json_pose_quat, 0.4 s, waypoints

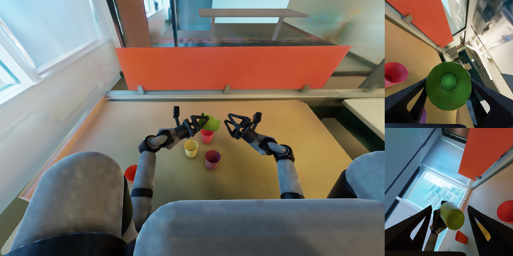R 538 -104 250, 60 74 30, 47 -2 -88, 76. L 530 6 244, 53 -85 4, -45 -23 86, 75. Base. Camera 64 61 683, 70 -1 -72, -1 -100 0
{"right": {"position": [0.538, -0.104, 0.250], "rotation": [0.694, -0.584, 0.089, -0.411], "gripper": 0.076}, "left": {"position": [0.530, 0.006, 0.244], "rotation": [0.619, 0.691, 0.009, 0.372], "gripper": 0.075}, "base": [0.000, 0.000, 0.000]}

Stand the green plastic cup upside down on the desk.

{"right": {"position": [0.538, -0.088, 0.250], "rotation": [0.694, -0.591, 0.103, -0.398]}, "left": {"position": [0.534, 0.018, 0.251], "rotation": [0.652, 0.661, 0.060, 0.368], "gripper": 0.069}}
